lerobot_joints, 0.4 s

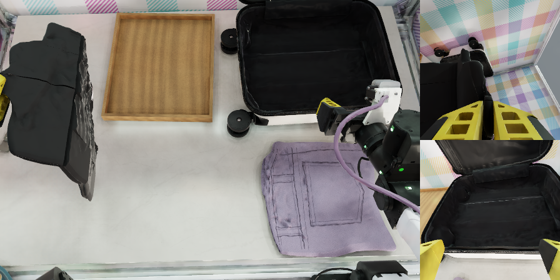R joints 0 58 32 4 -9 7, 351 -281 195, 92 15 -37, 9 -98 -16, 93. L joints 32 51 52 11 67 -87, 283 300 416, 82 -57 7, -20 -16 97, 9. Camera -7 10 870, 39 -1 -92, -3 -100 -1
{"right_j1.pos": 0.4, "right_j2.pos": 58.1, "right_j3.pos": 32.0, "right_j4.pos": 3.9, "right_j5.pos": -9.1, "right_j6.pos": 7.3, "right_grip.pos": 100, "left_j1.pos": 32.4, "left_j2.pos": 50.9, "left_j3.pos": 52.0, "left_j4.pos": 11.4, "left_j5.pos": 67.0, "left_j6.pos": -87.5, "left_grip.pos": 10}

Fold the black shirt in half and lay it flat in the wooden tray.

{"right_j1.pos": 0.4, "right_j2.pos": 58.1, "right_j3.pos": 32.0, "right_j4.pos": 3.9, "right_j5.pos": -9.1, "right_j6.pos": 7.3, "right_grip.pos": 100, "left_j1.pos": 23.6, "left_j2.pos": 63.9, "left_j3.pos": 58.2, "left_j4.pos": 9.8, "left_j5.pos": 56.2, "left_j6.pos": -85.2, "left_grip.pos": 0}
